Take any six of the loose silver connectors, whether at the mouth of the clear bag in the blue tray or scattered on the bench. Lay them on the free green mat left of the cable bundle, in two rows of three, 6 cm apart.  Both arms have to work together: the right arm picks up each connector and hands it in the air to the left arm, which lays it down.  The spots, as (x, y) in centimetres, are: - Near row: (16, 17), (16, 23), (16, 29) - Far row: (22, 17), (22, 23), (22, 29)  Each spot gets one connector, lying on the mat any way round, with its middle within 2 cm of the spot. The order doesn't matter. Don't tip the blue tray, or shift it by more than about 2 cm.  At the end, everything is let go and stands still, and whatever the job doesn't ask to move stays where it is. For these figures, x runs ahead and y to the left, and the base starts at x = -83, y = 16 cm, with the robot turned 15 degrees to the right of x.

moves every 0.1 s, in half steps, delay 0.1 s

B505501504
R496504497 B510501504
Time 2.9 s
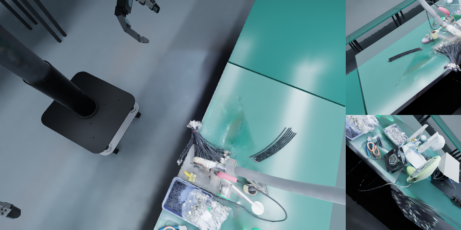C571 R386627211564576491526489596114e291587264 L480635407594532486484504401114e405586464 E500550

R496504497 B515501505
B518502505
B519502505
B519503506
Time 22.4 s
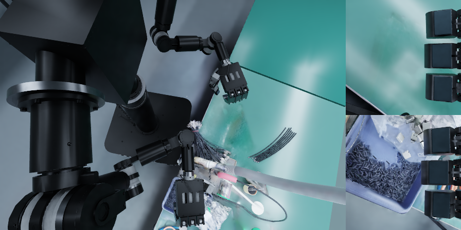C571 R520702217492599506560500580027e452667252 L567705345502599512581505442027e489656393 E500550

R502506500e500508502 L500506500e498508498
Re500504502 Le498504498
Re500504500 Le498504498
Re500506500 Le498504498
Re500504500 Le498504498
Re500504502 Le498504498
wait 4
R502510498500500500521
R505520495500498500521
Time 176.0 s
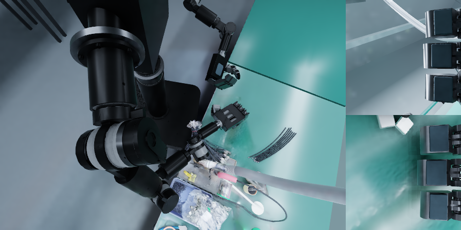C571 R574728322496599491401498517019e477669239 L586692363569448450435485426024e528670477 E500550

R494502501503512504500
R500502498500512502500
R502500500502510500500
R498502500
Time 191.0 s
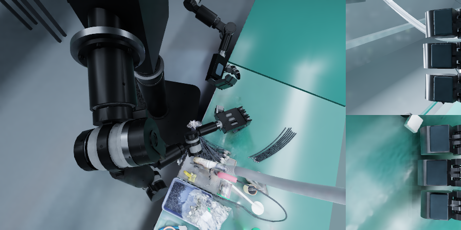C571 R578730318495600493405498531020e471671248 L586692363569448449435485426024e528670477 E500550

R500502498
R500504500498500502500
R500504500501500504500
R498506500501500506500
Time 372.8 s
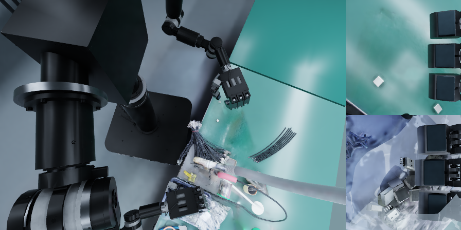C571 R520727219513596476412522542016e425645175 L569705339502599512583505444031e497671434 E500550

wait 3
R500502500500498502500
hold
R500502498
hold
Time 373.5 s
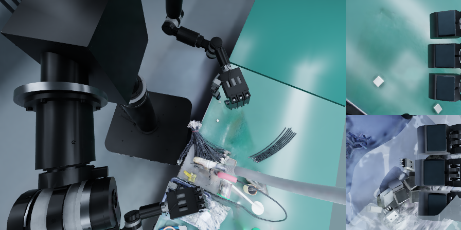C571 R520728219513596477412522541016e425645175 L569705339502599512583505444031e497671434 E500550

R500502500
hold
R500502500
R500502500
R500504500
hold
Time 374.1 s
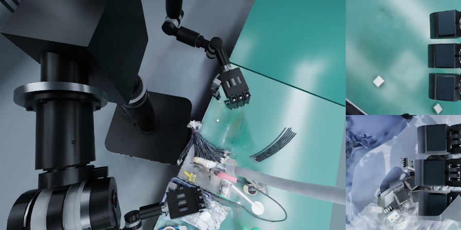C571 R520728219513596477411522541016e425645175 L569705339502599512583505444031e497671434 E500550

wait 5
R500496502
R499492504
R500496502
R502498502
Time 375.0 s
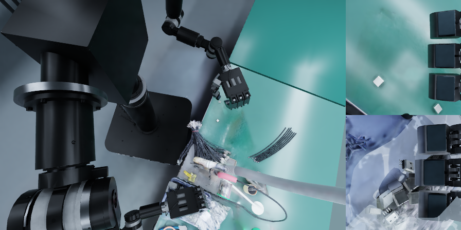C571 R520728219513597477411521541016e425645175 L569705339502599512583505444031e497671434 E500550

R503500503
R501502504
R501502504
R503502503
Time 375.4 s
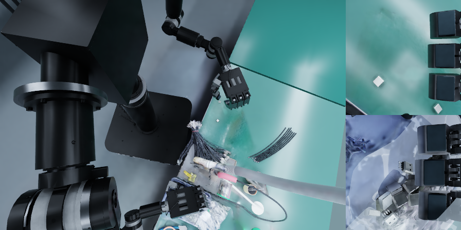C571 R520728220512597477411521541016e425645175 L569705339502599512583505444031e497671434 E500550

R503500503
R501500504
R501500504
R503500503
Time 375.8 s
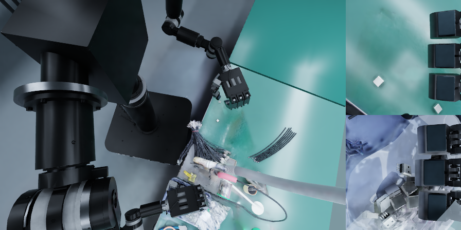C571 R521728221512596476411521541016e425646176 L569705339502599512583505444031e497671434 E500550

hold
hold
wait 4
R498498500500502498500
hold
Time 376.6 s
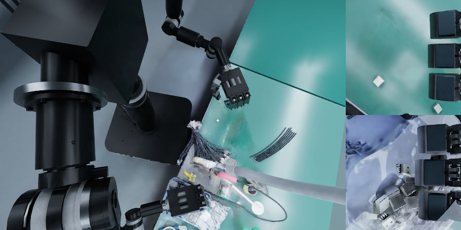C571 R521728221513596476412522541016e425646176 L569705339502599512583505444031e497671434 E500550

R500496502
R500496500
R500496500
R500494500
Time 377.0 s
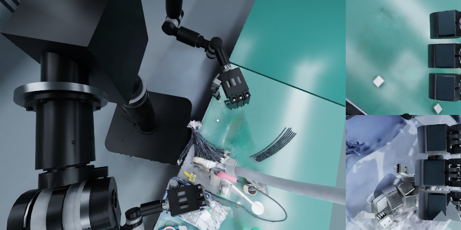C571 R521727221513596476412522542016e425646176 L569705339502599512583505444031e497671434 E500550

R500494500
hold
R500498500
R500496500
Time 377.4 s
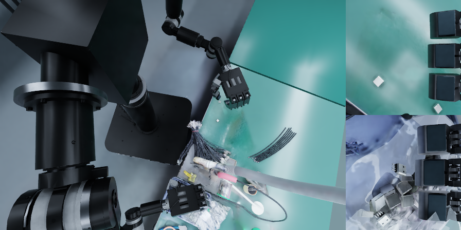C571 R521726221513596476412522542016e425646176 L569705339502599512583505444031e497671434 E500550

hold
hold
hold
hold
hold
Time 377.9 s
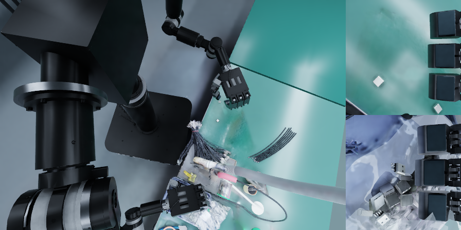C571 R521726221513596476412522542016e425646176 L569705339502599512583505444031e497671434 E500550

hold
hold
hold
hold
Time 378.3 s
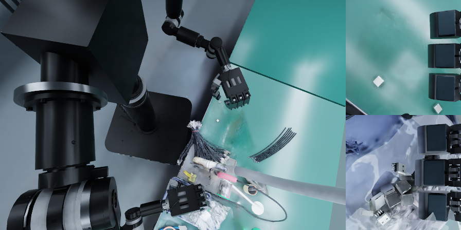C571 R521726221513596476412522542016e425646176 L569705339502599512583505444031e497671434 E500550

R498500498
R497502495
R497506497
R497506497
R498506498
R500506500
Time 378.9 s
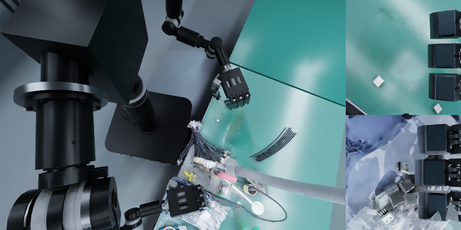C571 R521727221513596476412522542016e425646176 L569705339502599512583505444031e497671434 E500550

R500504500
R500502500
R500502502
R501500504
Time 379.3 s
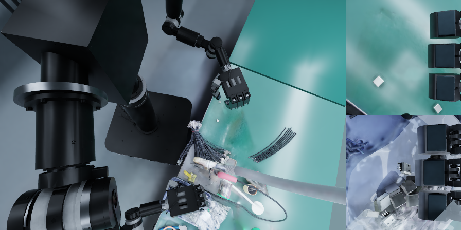C571 R521728221513596476412522542016e425646176 L569705339502599512583505444031e497671434 E500550

hold
R501500504
hold
hold
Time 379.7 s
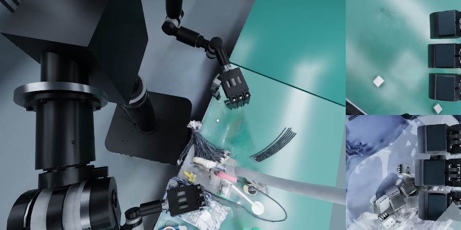C571 R521728221513596476412522542016e425647177 L569705339502599512583505444031e497671434 E500550

hold
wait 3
R502500500
R504500501498500502500
R502500502
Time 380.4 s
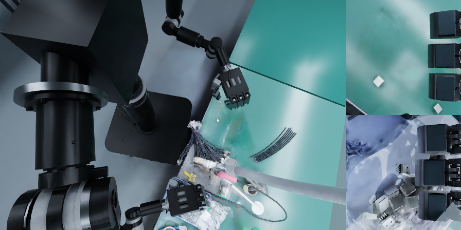C571 R521728221513596476412522542016e425647177 L569705339502599512583505444031e497671434 E500550

hold
hold
hold
hold
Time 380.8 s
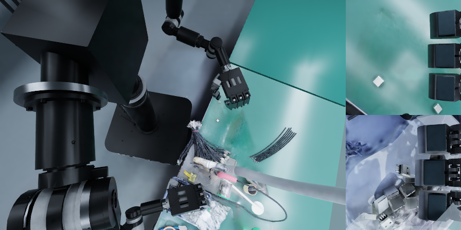C571 R521728222512596475412522542016e425647177 L569705339502599512583505444031e497671434 E500550

R500500502
R503500503
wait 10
R498500500502500500500
hold
R500498500
R501498504
R503498503
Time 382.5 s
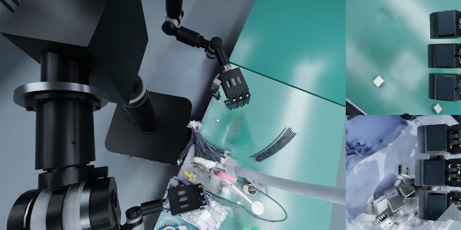C571 R521728222512596476412522542016e425647177 L569705339502599512583505444031e497671434 E500550

R501498506
R501498504
hold
hold
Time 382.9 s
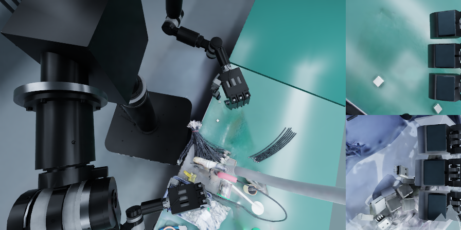C571 R522728223512596476412522542016e425647177 L569705339502599512583505444031e497671434 E500550

hold
R500498500
hold
R498498500
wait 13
R502498502
R505498505
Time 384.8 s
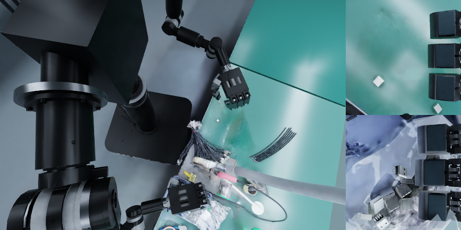C571 R522727223512596476412522542016e425647177 L569705339502599512583505444031e497671434 E500550

R503500503
R500500500
R500498500
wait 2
R500498502
hold
R500498500
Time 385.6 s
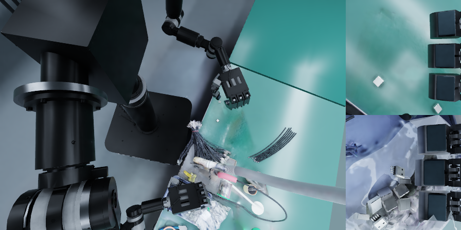C571 R522726223512596476412522542016e425647177 L569705339502599512583505444031e497671434 E500550

hold
R500498500
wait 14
R500498500
hold
R500500502
R500498502
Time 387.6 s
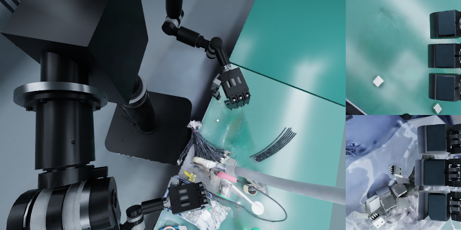C571 R522726223513596476412522542016e425647177 L569705339502599512583505444031e497671434 E500550

hold
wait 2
R500498502
R500496502
hold
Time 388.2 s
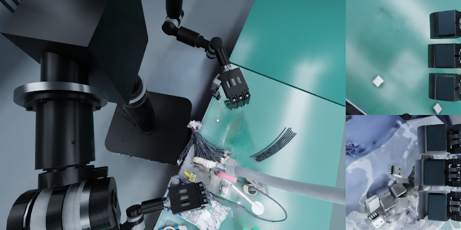C571 R523725224512596476412522542016e425647177 L569705339502599512583505444031e497671434 E500550

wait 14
R500502500
hold
R500502500
R498502500
R500502498
R500504498
hold
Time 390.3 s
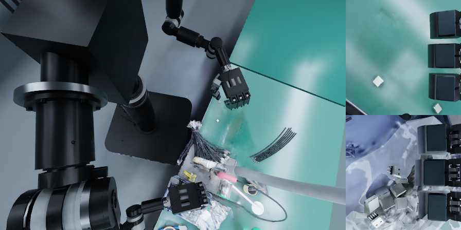C571 R522726224512596477412522542016e425647177 L569705339502599512583505444031e497671434 E500550

hold
R500502500
R500504500
hold
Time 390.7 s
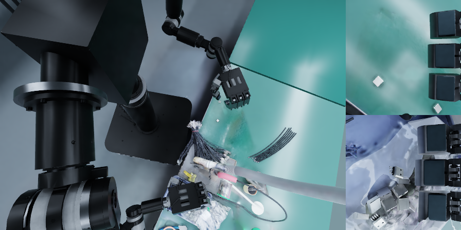C571 R522726224512596476412522542016e425647177 L569705339502599512583505444031e497671434 E500550

R500502500
R500502500
R500502500
R498504498
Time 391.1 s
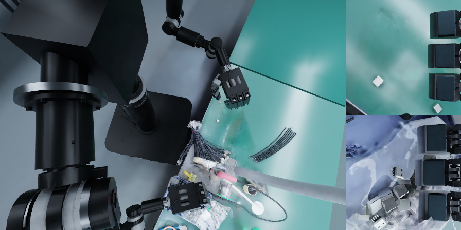C571 R522726224512596476412522542016e425647177 L569705339502599512583505444031e497671434 E500550

R498504498
R500502502
R503502505
R502502502
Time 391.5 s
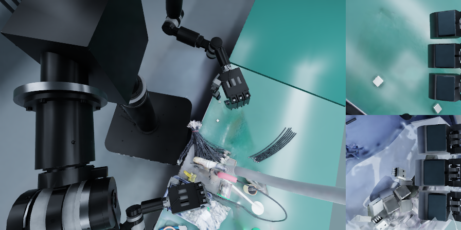C571 R522727224512596476412522542016e425647177 L569705339502599512583505444031e497671434 E500550

R500502500
R500504500
hold
hold
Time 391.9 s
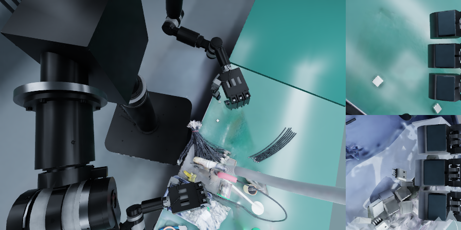C571 R522728224512596476412522542016e425648178 L569705338502599512582505444031e497671434 E500550

R500502500
hold
R500502500
R500504500
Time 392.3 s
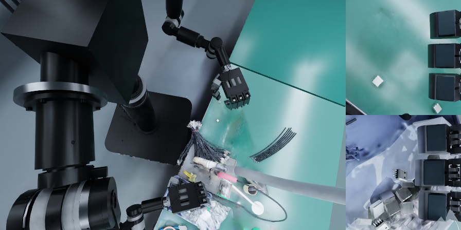C571 R522728224512596476412522542016e425648178 L569705338502599512582505444031e497671434 E500550

hold
hold
R502500502
R503500503
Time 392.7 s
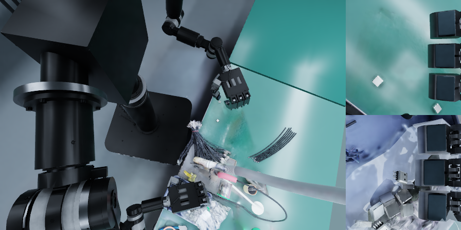C571 R522728224512596477412521542016e425648178 L569705338502599512582505444031e497671434 E500550

R500500500
R500500500
hold
hold
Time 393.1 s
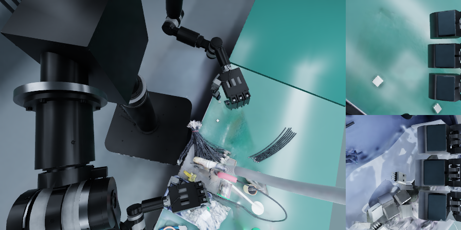C571 R522728224512597477412521542016e425648178 L569705338502599512582505444031e497671434 E500550

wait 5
R501500504
R503500505
hold
hold
hold
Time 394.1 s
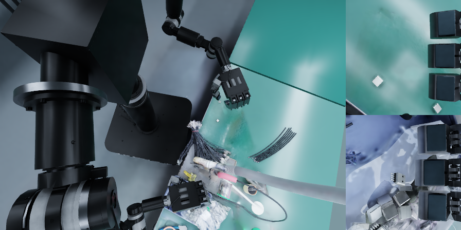C571 R523728225512596476412522542016e425649178 L569705338502599512582505444031e497671434 E500550

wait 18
R500500498
R497500497
R497494495
R496490493
R495482495
